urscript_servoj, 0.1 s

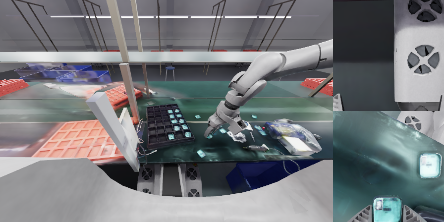R joints 51 -63 -151 -128 -47 47 35, 124 -231 98, 13 7 -99, -47 88 0, 35. L joints 151 1 -9 -121 -1 33 -8, -176 288 -242, 37 0 -93, 0 -100 0, 118. Base. Camera -229 24 564, 78 0 -63, 0 -100 0
servoj([0.8879, -1.1060, -2.6334, -2.2392, -0.8143, 0.8252, 0.6136]) # right
rq_move(181) # right
servoj([2.6345, 0.0157, -0.1500, -2.1127, -0.0115, 0.5738, -0.1438]) # left
rq_move(3) # left
set_base([0.000, 0.000, 0.0000])

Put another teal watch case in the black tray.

servoj([0.8767, -1.0430, -2.6066, -2.2606, -0.7201, 0.7579, 0.6731]) # right
rq_move(190) # right
set_base([0.000, 0.000, -0.0001])
